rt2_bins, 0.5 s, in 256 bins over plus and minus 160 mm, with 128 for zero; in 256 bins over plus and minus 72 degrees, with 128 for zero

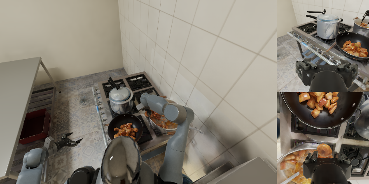R 589 -109 196, 25 -10 -96, 81 57 15, 50. L 297 440 235, 74 -33 -59, -40 -92 0, 103. Camera -97 -58 1174, 70 4 -71, 8 -100 2

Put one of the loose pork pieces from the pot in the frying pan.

0 84 210 83 134 128 133 148 128 128 128 128 128 128 0
